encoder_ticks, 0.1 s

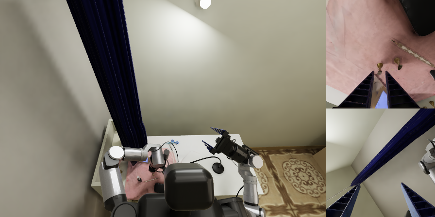R joints -12 -34 -25 -105 -141 65 -22, 383 -204 437, 44 81 38, -55 58 -60, 84. L joints 88 176 84 -100 77 65 143, 375 98 35, 9 5 -99, -69 72 -3, 25. Camera -96 56 1184, 68 -2 -73, -5 -100 -1
1910,1662,1769,854,448,2788,1800,84,3047,4051,2999,915,2924,2788,3676,25

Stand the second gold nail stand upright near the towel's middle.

1910,1662,1769,854,448,2788,1800,85,3032,4030,3006,876,2920,2797,3644,26
